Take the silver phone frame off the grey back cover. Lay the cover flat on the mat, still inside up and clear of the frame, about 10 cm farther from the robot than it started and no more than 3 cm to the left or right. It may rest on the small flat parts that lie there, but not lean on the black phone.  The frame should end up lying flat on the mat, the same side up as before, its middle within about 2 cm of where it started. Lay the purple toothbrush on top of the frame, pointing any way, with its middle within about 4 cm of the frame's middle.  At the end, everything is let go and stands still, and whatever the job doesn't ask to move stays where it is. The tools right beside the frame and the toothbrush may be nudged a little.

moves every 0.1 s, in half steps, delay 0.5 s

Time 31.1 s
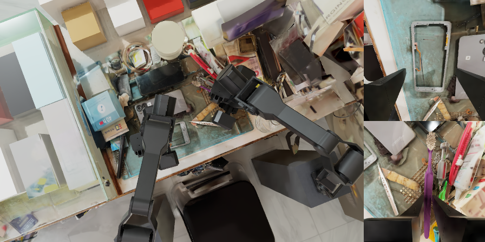C586 R532792287470595513542501591011 L485793256499600496474504596082

hold
hold
L452478489499496509500
L353428450494490527500
L284388401487484542500
L322402395485488537500
L422454442490496516500
L485492486
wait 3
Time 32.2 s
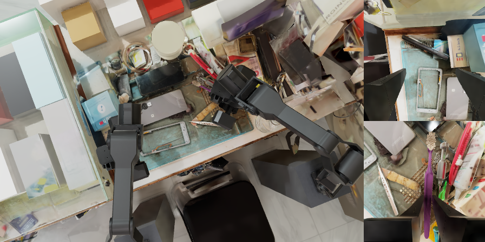C586 R532792287470595513542501591011 L457778244481598490467503594082

R480498490
R430500462497498499500
R374500418497494499500
R341502376499494498500
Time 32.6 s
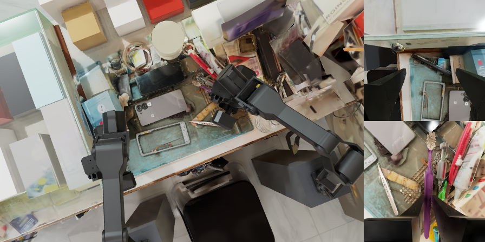C586 R532792287470594513542501591011 L451774240478597488466504594082

R342506348500494500500
R375510352501494502500
R422510393
R470504455
R496502493
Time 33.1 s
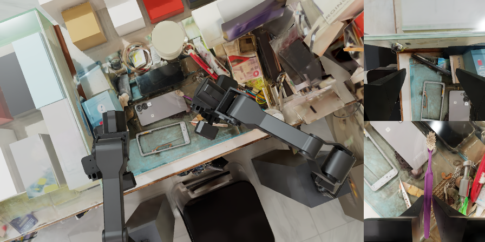C586 R515792276471595512540501592011 L451774240478597488466504594082

hold
hold
hold
hold
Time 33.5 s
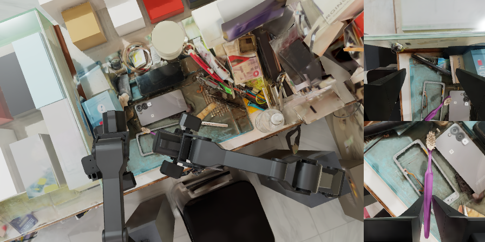C586 R494794251470595512536500593011 L451774240478597488466504594082

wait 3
R500512500
R501524502
R499530503
R500518500
R500516500
R500516500
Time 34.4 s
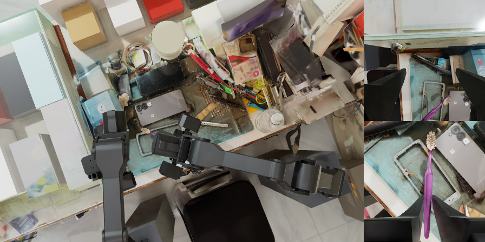C586 R494794251470595512537500593011 L451774240478597488466504594082

R500514500
R500512500
R500506500500500500517
R498502501500502500517
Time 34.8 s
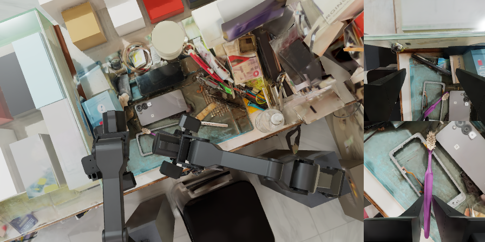C586 R494799251470595512537500593011 L451774240478597488466504594082

R498500501500500500511
hold
hold
hold
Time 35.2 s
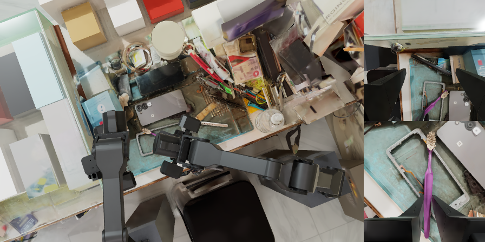C586 R494801251470595512537500593013 L451774240478597488466504594082

hold
R500488500
R500474500
R500476500
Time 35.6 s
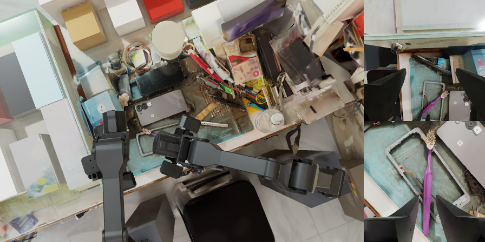C586 R494802251471595512537500593027 L451774240478597488466504594082

R501476502
R505476503
R505472503
R511478507500500500495
R516478510500500500495
R518480511
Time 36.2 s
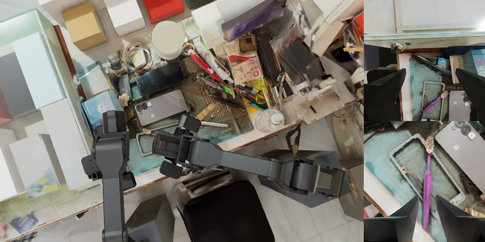C586 R494798251471595512537500593027 L451774240478597488466504594082

R513490506
R504496501
hold
hold
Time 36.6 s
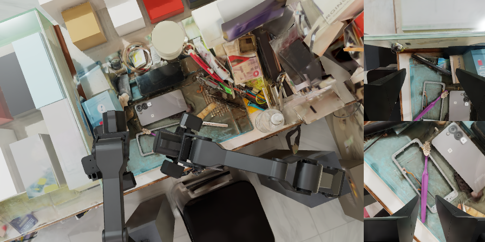C586 R495793252470595512537500593022 L451774240478597488466504594082

hold
hold
hold
hold
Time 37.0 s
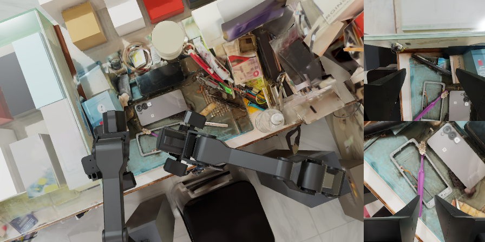C586 R497791253471595512537500593023 L451774240478597488466504594082

R506502506499498498500
R524508522500494494500
R547514535501486489500
R568520545499478485500
R579520548497474484500
R582520542495474485500
R577516535496478487500
R563514523494482489500
R539510515496488493500
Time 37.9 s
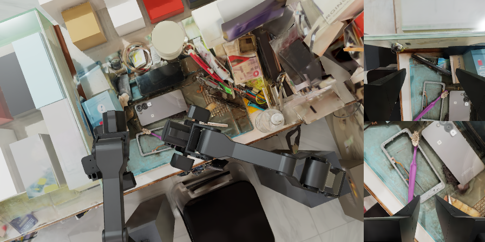C586 R503792258475596510531498595023 L451774240478597488466504594082

R516504505497494497500
R504502501
hold
hold
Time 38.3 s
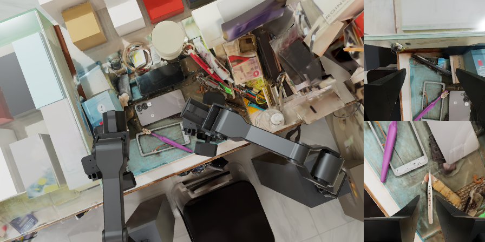C586 R519796266483598503515500599023 L451774240478597488466504594082

hold
R497512499
R494522500
R494528500
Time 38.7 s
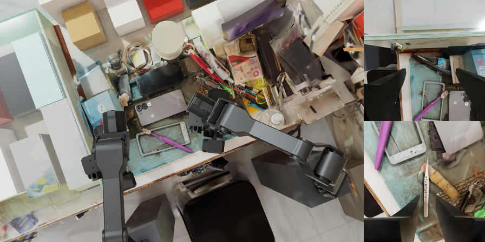C586 R523796267485599500511501599023 L451774240478597488466504594082

R494524502
R496516501
R499514503
R502518499
R500514500
R500510500
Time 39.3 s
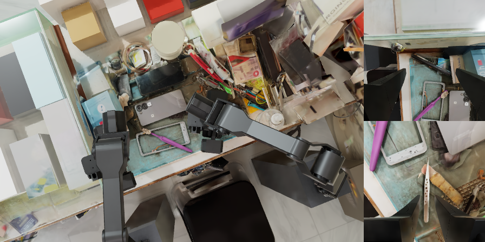C586 R522800267484599500511501599023 L451774240478597488466504594082

R502510499
R502506499502500499495
R501502502502500499495
R501502502500500500492
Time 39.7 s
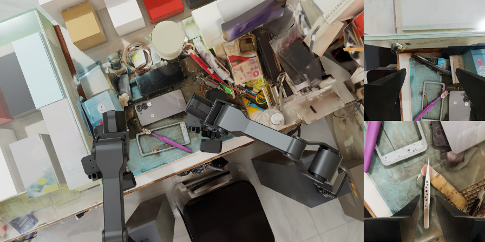C586 R521803267484599500511501599023 L451774240478597488466504594082

R501500502500502500493
R500500500500500500494
hold
hold
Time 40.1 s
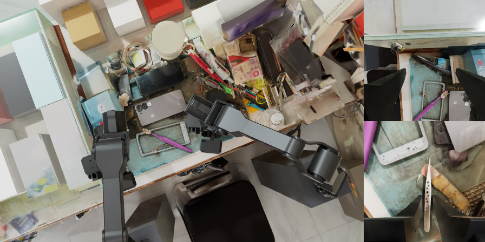C586 R521805267484599500510501599017 L451774240478597488466504594082

hold
R500496500
R500494500
R501494497500492500500
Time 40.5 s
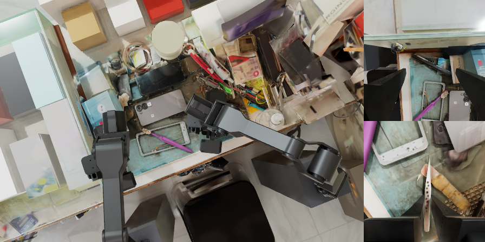C586 R521804267484599501511501599008 L451774240478597488466504594082

R502494493501486502500
R505498490500482500500
R504498494500488500500
R503498495500488500500
R504498494500486500500
R504500492500484500500
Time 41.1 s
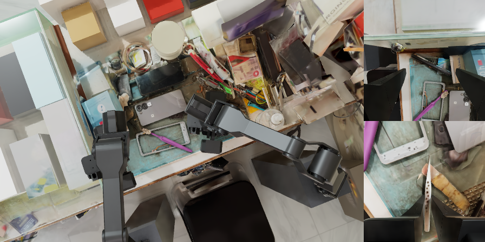C586 R522804267485599500508501600008 L451774240478597488466504594082

R504498492500486500500
R501498491501486502500
R504500492501484502500
R504502492500484500500
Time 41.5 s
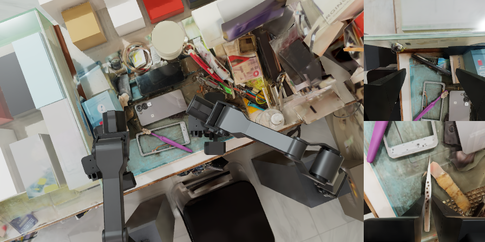C586 R523804266485599499498501600008 L451774240478597488466504594082

R502500493500486500500
R503502495500492500500
R501504497
hold
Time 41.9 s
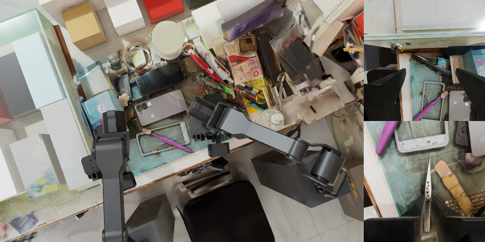C586 R523804264485599497488501599008 L451774240478597488466504594082

hold
hold
hold
R499498503500500500516
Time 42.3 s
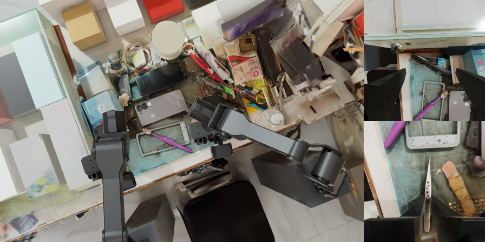C586 R524804263485599495480502598008 L451774240478597488466504594082

R499498503500500500516
R499500498500500500509
hold
hold
hold
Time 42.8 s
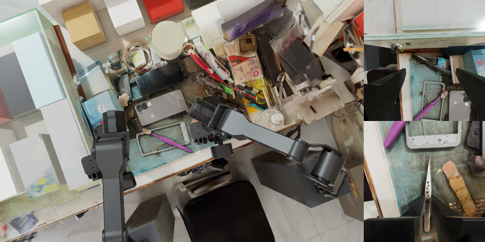C586 R524804263485599495480502598011 L451774240478597488466504594082

hold
R498488501
R499476503
R500476500
